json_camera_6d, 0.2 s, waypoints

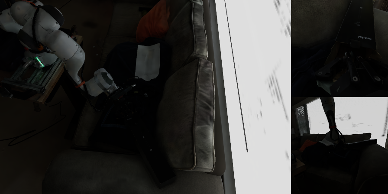R -87 131 1279, 56 83 4, -73 52 -44, 8. Camera 1269, 0 -54 -84
{"arm": {"position": [-0.087, 0.131, 1.279], "rotation": [0.381, -0.218, -0.899, -0.734, 0.520, -0.437], "gripper": 0.008}}

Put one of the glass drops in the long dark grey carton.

{"arm": {"position": [-0.075, 0.141, 1.277], "rotation": [0.383, -0.201, -0.902, -0.740, 0.518, -0.430], "gripper": 0.008}}
